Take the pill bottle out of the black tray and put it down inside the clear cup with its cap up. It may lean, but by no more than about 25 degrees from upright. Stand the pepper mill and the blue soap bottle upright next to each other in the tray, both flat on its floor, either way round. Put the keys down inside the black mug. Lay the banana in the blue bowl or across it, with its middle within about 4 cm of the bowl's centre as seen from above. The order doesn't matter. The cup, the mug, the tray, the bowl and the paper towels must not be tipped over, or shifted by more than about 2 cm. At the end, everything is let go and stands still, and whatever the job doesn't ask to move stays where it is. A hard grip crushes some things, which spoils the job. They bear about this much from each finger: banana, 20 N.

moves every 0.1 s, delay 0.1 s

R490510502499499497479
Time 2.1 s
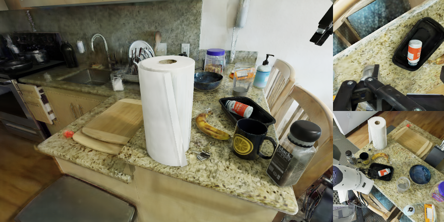C530 R622527392469595503426478437087e676471274

R480519504497499494479
R470529507496498491482
R464534510495498489492
R464535513496499489500
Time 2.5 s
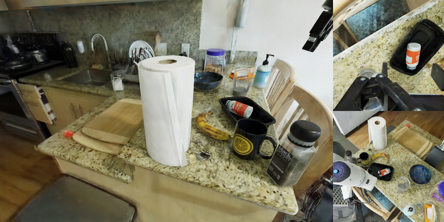C530 R617532392473596499426479436066e673470277

R466533515496499488500
R467530517496499488500
R467528518496499487500
R466528519497499487500
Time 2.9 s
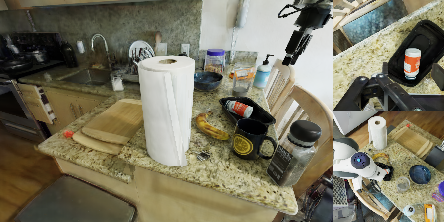C530 R606544393483598493426482435066e665468287

R466528519497499487500
R465529519497500487500
R465529519496500487500
R465529519496500487500
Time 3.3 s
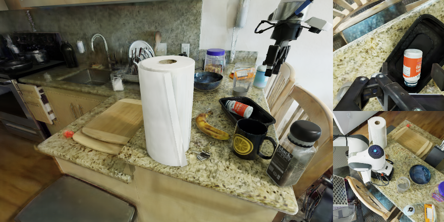C530 R595554395494599488426487434066e655468297

R466528518496500487500
R466528517495500486500
R468526516495500486500
R470523516496500487500
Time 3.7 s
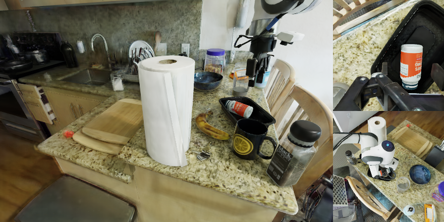C530 R585564397504598483425492434066e644471308

R476518515497500489500
R480513514497500491500
R485509512498500492500
R487505511499500493500
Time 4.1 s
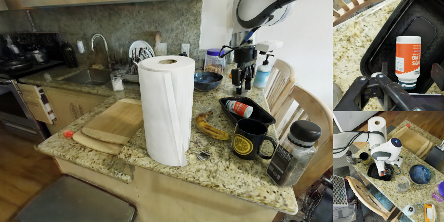C530 R577572399512597479425495434066e634475316

R489503510499501494500
R491502508499501494500
R493501508499501495500
R493501507500500495500
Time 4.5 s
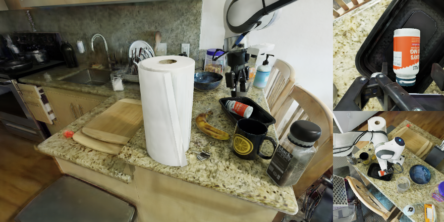C530 R573575401516596477425497434066e630478320

R493501507500500495500
R493501506500500495500
R495499505500501496500
R498497505500501496500
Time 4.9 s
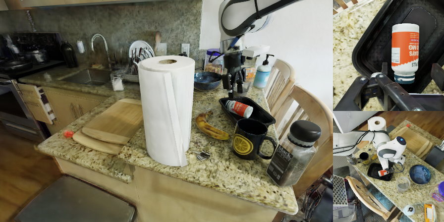C530 R571577401518596477425497433066e627480322

R500495505500501497500
R501494504501501497500
R501494504501501497500
R501494504
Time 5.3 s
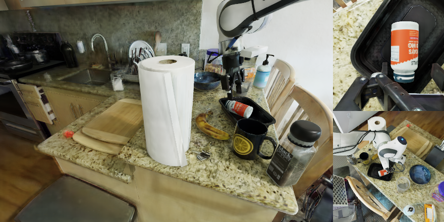C530 R571577402518595476425498434066e626481323

R501495503
R500498502
hold
hold
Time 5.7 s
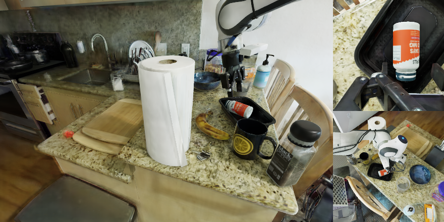C530 R571575403520595477425500434066e626482323

hold
hold
hold
hold
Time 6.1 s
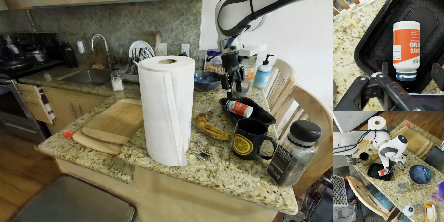C530 R571576403521595477425500434066e625482323

hold
R501509497
R502519494
R504527492
R505532492
R505530493
R504525493
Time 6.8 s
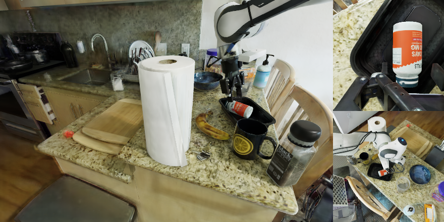C530 R572582401522595476425500434066e625482324

R504520494
R503516494
R503514495
R503514495
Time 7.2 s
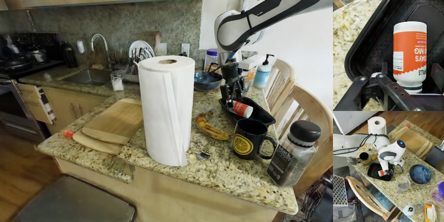C530 R573587400522594476425501434066e624483324

R503514495
R503513495
R502510496
R502508496
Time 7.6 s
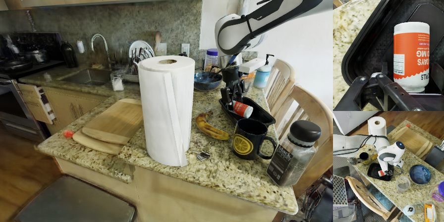C530 R573589400522594476425501434066e624483324

R501506497
R501505497
R501504497
R501504497
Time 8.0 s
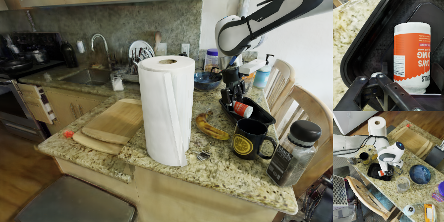C530 R574590399522594476425501434066e624483324

R501503497
R501500496
R501498497
R501497498
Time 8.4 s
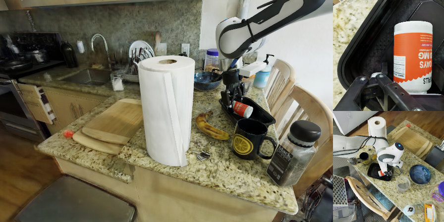C530 R574592399521595477425501434066e625482323

R500497499
hold
hold
hold
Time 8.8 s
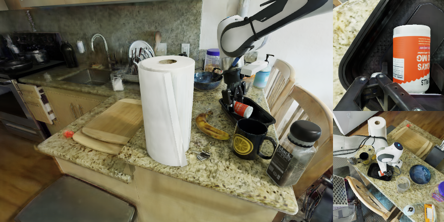C530 R574591399521595477425500434066e626481322

hold
hold
hold
hold
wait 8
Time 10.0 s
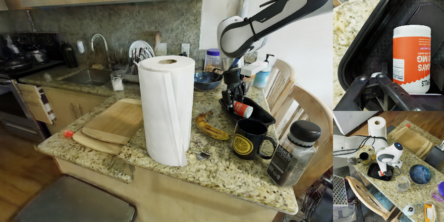C530 R574591398521595477425500434066e626481323

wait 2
R499499501500499500469
R499500501500499500469
R499500501500499500472
R500500501500499500481
